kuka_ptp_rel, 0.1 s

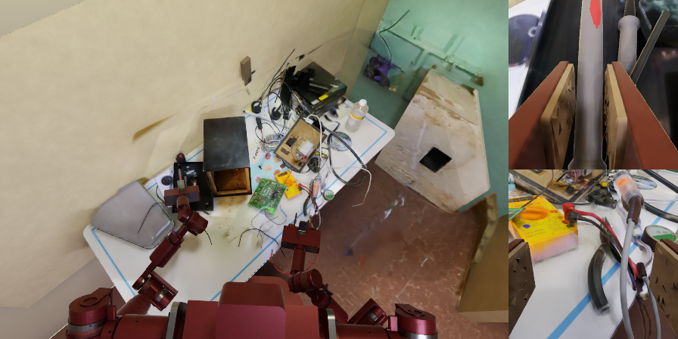R joints 109 -88 -135 -108 -43 77 46, 423 -190 107, 93 -18 -31, -16 -98 10, 50. L joints 58 93 -53 -81 25 83 -47, 566 347 57, 69 30 -66, 27 -95 -15, 12. Camera 43 -8 1198, 48 2 -88, 4 -100 0

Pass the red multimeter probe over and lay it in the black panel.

R: PTP_REL {A1 0.29, A2 -0.03, A3 0.01, A4 1.09, A5 -0.23, A6 -0.24, A7 0.80}
R: GRIP(33.2)
L: GRIP(25.3)
